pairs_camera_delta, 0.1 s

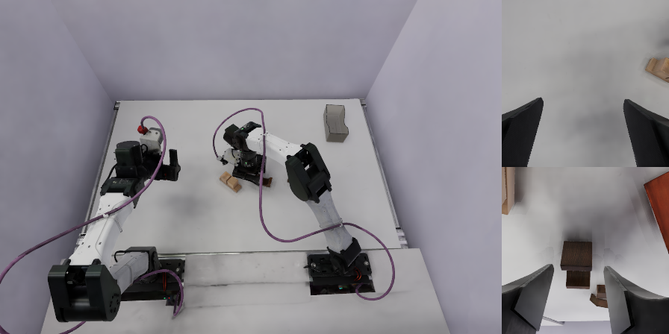R 33 39 1046, 5 53 84, 29 -82 50, 56. L -285 -8 906, 20 -39 90, 98 16 -15, 91. Camera 952, 3 -51 -86

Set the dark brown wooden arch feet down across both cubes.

R: position x=+1 y=+9 z=+11 rotation rx=-0.5 ry=+0.3 rz=-0.5 grip=+1 | L: position x=+0 y=+0 z=+0
